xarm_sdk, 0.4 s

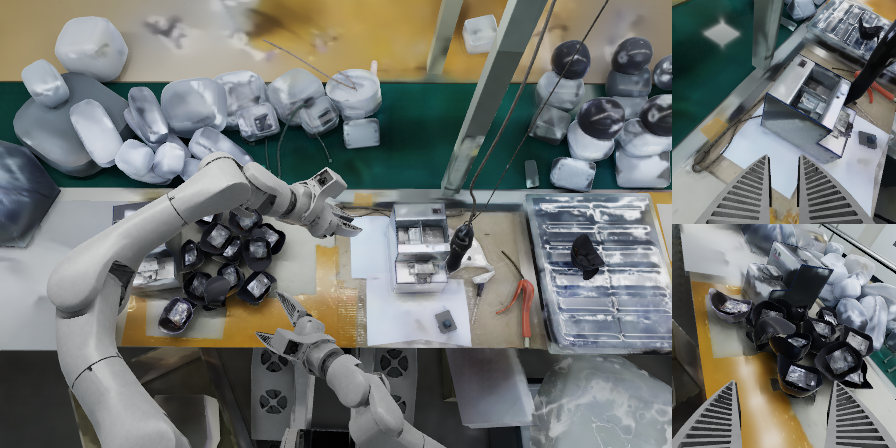R 337 156 112, 52 63 -57, 85 -37 37, 97. L 531 -26 211, 17 -56 -81, -82 -54 20, 29. Camera 73 -6 1263, 40 2 -92, 5 -100 0
right.set_servo_cartesian([336.8, 156.0, 112.5, 147.4, -47.1, 91.5])
right.set_gripper_position(684)
left.set_servo_cartesian([531.0, -26.1, 211.5, 166.3, -33.1, -48.9])
left.set_gripper_position(206)

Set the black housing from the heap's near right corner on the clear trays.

right.set_servo_cartesian([337.0, 170.4, 114.9, 146.5, -47.1, 93.3])
right.set_gripper_position(689)
left.set_servo_cartesian([531.2, -26.2, 211.6, 166.3, -33.1, -48.9])
left.set_gripper_position(218)
